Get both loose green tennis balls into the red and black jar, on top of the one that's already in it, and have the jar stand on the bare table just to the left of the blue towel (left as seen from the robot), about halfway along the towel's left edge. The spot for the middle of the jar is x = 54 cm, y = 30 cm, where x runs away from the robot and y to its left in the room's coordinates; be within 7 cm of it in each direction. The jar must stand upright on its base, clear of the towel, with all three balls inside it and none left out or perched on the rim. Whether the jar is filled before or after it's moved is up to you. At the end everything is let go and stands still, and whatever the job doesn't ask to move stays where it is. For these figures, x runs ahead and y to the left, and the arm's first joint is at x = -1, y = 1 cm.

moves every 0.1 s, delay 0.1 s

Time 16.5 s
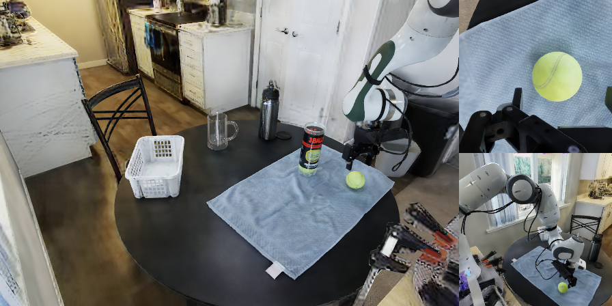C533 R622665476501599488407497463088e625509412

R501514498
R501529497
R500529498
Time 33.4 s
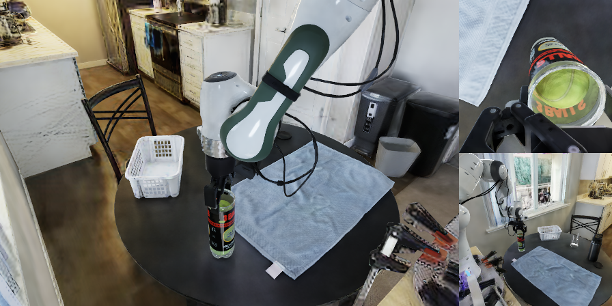C533 R496638396500600500465500406079e574491368

R501499499500500500506
R500490498
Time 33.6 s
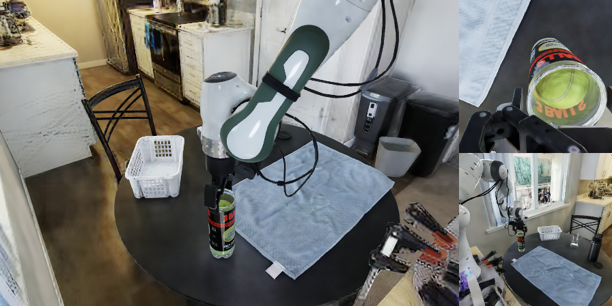C533 R496638397500600500465500406088e574491368

R500481498
R500462498
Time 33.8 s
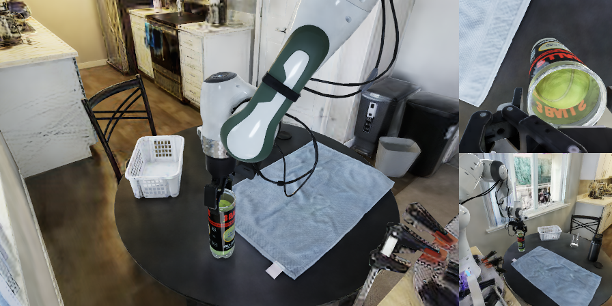C533 R496638397500600500465500406088e574491367

R501445498
R503433496
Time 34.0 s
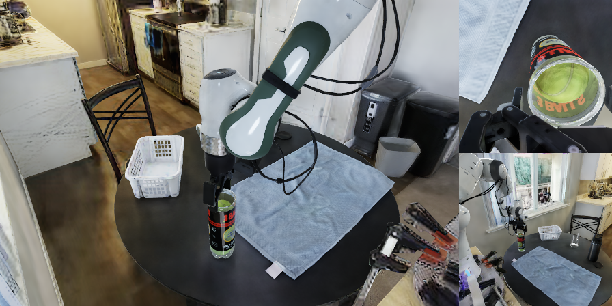C533 R495634398500600501465501406088e576488367

R506428494
R509446492
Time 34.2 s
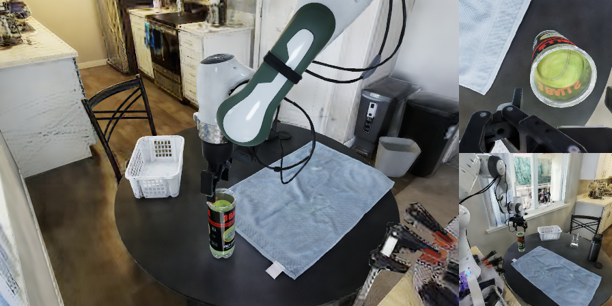C533 R494624398500600502465502406088e578483365

R510466492
R511484491497501500500
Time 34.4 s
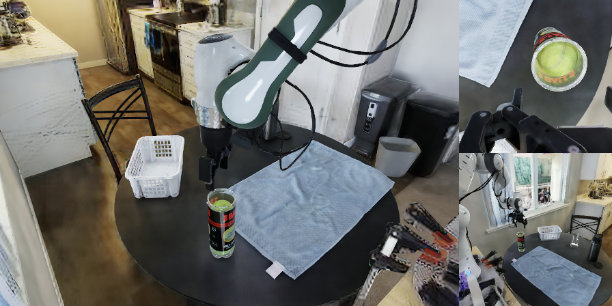C533 R494618398500600503465502406088e580480364

R509494491497501500500
R507497492497501500500
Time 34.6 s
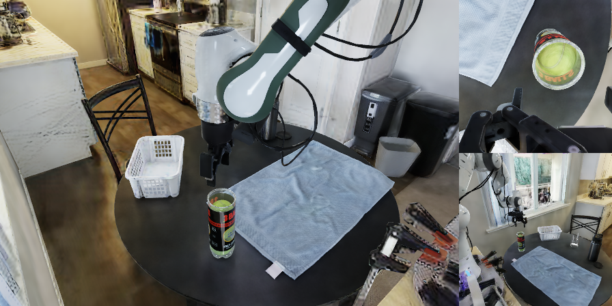C533 R495617398500600503465503406088e582478363

R504495493497501500500
R503494494
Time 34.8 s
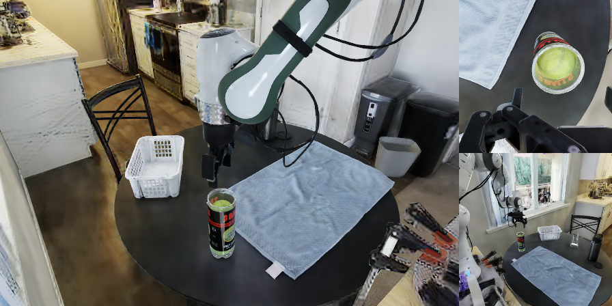C533 R496617397501600502465502406088e582478364

R502494496
R502495497
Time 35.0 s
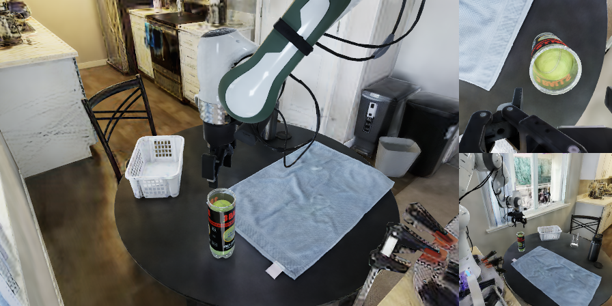C533 R496616397500600501464501407088e582477364

R501497499
hold
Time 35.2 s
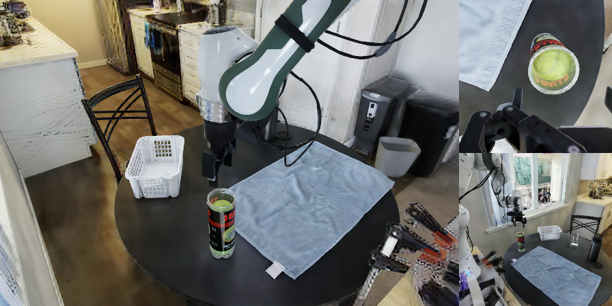C533 R496615396500600500463500407088e583477364

hold
R500502501
